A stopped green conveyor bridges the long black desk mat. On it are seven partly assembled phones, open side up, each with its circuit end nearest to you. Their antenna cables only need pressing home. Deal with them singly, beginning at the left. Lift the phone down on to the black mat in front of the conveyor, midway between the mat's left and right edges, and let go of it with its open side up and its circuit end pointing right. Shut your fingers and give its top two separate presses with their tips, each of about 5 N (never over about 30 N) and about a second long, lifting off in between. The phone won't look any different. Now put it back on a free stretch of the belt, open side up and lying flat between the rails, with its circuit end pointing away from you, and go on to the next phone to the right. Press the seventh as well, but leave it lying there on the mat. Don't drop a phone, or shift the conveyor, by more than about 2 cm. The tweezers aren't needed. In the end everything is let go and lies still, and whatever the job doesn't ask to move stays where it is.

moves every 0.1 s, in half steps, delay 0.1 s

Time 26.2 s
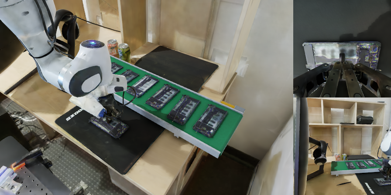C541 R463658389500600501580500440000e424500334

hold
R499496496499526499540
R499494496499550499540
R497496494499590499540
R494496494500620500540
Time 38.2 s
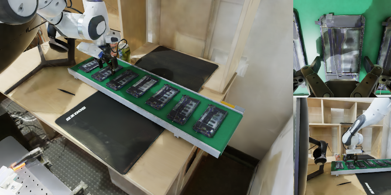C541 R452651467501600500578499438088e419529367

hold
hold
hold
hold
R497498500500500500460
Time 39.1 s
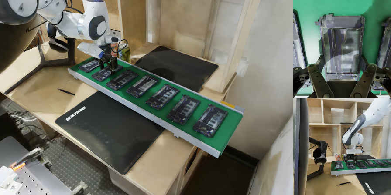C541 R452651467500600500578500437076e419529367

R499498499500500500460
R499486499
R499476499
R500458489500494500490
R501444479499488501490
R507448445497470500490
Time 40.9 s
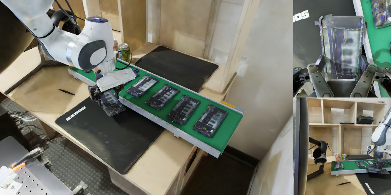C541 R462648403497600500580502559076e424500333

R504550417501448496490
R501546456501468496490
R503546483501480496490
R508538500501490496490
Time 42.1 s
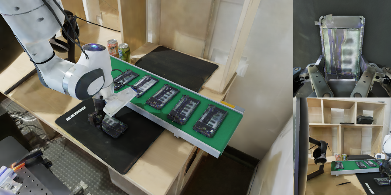C541 R461661388498600500561501579076e430502332

R516506513
R514504514
R514502514
R513502513
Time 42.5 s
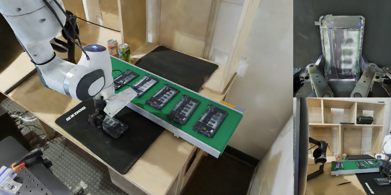C541 R462661388499600500560501580076e430503332

R509502508
R504502504
hold
hold
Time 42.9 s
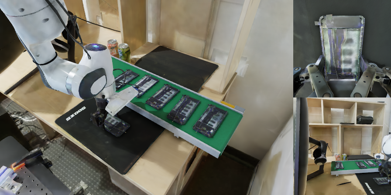C541 R463662390500600500560500580076e430503333

hold
hold
R499500499500500500514
R500500500500500500513
R500484500500500500513
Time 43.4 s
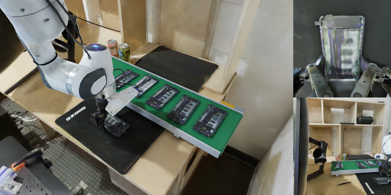C541 R463662390500600500560500580078e431503333

R500470500500500500507
R499466499500518500500
R497464497500536500500
R494472494499574501500
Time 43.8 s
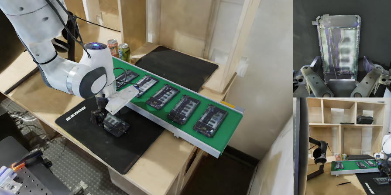C541 R464660391501600501564499577088e430503333

R490480493499606504500
R487486490497632503500
R487488490497644503500
R489486492499652501500
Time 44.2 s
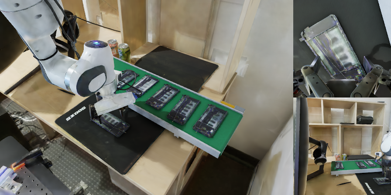C541 R465659392501600501594499533088e427502334

R491486494500654503500
R491484494501634501500
R491486494501612501500
R491486494501572501500
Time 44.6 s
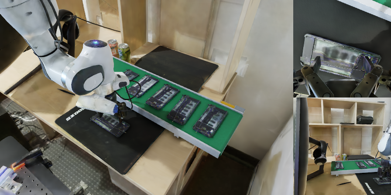C541 R465659392501600500592499461088e423502338

R491488494501540501500
R493488493501520501500
R494488492500510503500
R491488492500506503500
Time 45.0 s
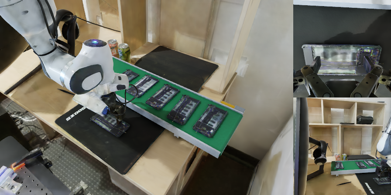C541 R465659392501600499581499441088e421502339

R490488493
R490490493
R489492492
R490496490
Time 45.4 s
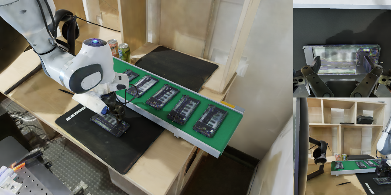C541 R465658392501600500579499439088e421502338

R493498490
R496498493
hold
hold
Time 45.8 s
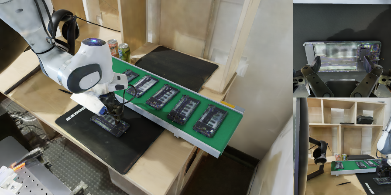C541 R464657391500600500579500439088e420501337

hold
hold
hold
hold
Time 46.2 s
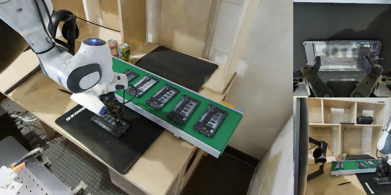C541 R464657391500600499580500439088e420501337

hold
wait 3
R501502501500500500460
R501504501501500499460
R501504501501500499460
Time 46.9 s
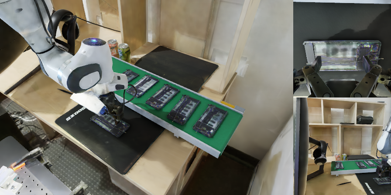C541 R464657391500600499580500440081e420501337

R501504501501500499460
R501506501501500499460
R501506501501500499460
R501508501501500499460
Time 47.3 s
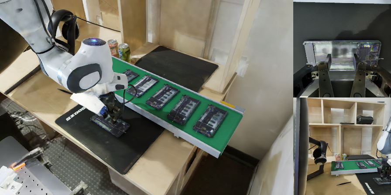C541 R464657391500600499580500440044e420501337

R501510501501500499461
R501512501501500499470
R503514503501500499479
R501514501501500499488
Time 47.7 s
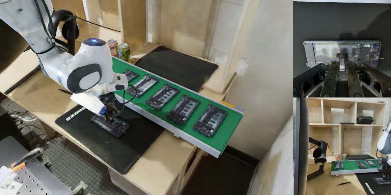C541 R464657391500600499580500440007e420501337

R501514501
R500512500
R500512500
R500510500
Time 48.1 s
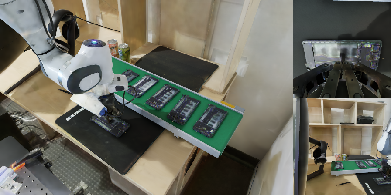C541 R464658390500600499580500439000e421501338

R499510499
R500508500
R500508500
R500508500
R500508500
R500508500
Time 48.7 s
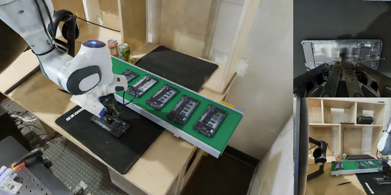C541 R463659390500600499580500440000e421501338

R500508500
R500508500
R500508500
R500508500
R500508500
R500508500
R500508500
R500508500
R501486504
R506466508
R504472507
R503480506
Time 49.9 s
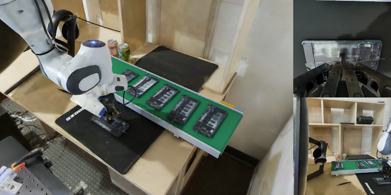C541 R464658391500600500580500440000e420501338

R501494501
R499506499
R499506499
R499506499
R499506499
R500504500
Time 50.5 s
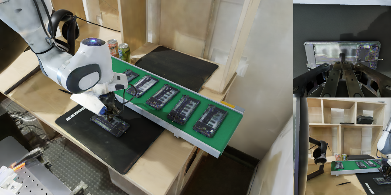C541 R464657391501600501580500440000e420501337

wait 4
R501504501
R501508501
R501510501
R501510504
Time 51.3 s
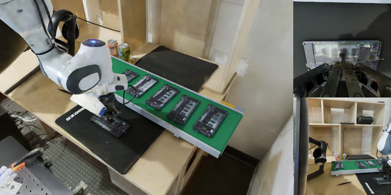C541 R464658391500600500580500440000e420501338

R501508504
R500506503
R500506503
R500508500
R499508499
R497508497
R497508497
R497508497
R497508497
R497508497
R497508497
R497508497
R497508497
R497508497
R497508497
R497508497
R497508497
R497508497
R497508497
R500486503
R503464506
R503472506
R503478506
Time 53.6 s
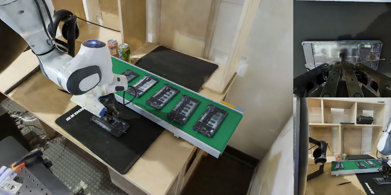C541 R464658391500600500580500440000e421501338

R501488504
R500494503
R500494503
R500494503
R501494504
R501492504
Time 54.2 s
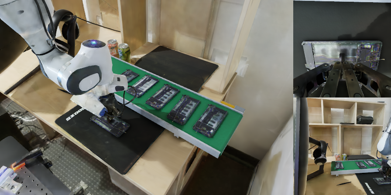C541 R464658391500600500580500440000e421501338

R501492504
R501492504
R501492504
R500494503
R500494500
R499496499
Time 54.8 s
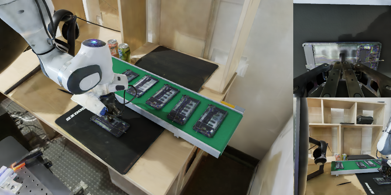C541 R464658391501600500580500440000e421501338

R497496497
R497496497
R497496497
R497496497
R499498496
R499498496
R499500496
